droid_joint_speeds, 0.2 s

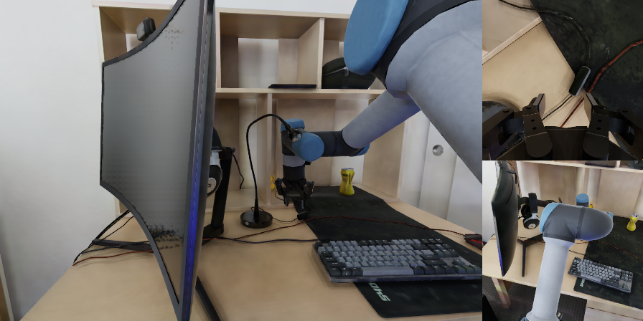R joints -182 -44 73 -128 -97 34, 786 72 71, 14 -12 -98, -60 -80 2, 49. Camera 22 393 375, 97 -16 -18, -16 -99 -1

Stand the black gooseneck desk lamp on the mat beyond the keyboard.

[-0.03, -0.16, 0.48, -0.88, 0.29, -0.68, 0.42]
